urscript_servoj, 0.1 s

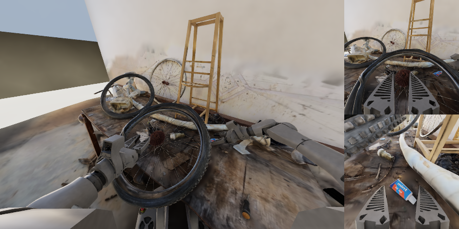R joints -56 -61 -16 -85 28 -24 58, 434 -291 34, 42 61 -67, 81 -59 -3, 111. L joints 133 8 -14 -169 -14 31 -11, 251 175 222, 93 -26 -26, -27 -96 1, 50. Base. Camera -117 26 578, 86 0 -50, 0 -100 0
servoj([-0.9779, -1.0625, -0.2747, -1.4782, 0.4939, -0.4158, 1.0174]) # right
rq_move(20) # right
servoj([2.3214, 0.1483, -0.2426, -2.9524, -0.2510, 0.5431, -0.1871]) # left
rq_move(149) # left
set_base([0.000, 0.000, 0.0000])

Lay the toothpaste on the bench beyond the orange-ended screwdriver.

servoj([-0.9644, -1.0649, -0.2986, -1.4648, 0.5013, -0.4015, 1.0067]) # right
rq_move(19) # right
rq_move(148) # left
set_base([0.000, 0.000, -0.0003])
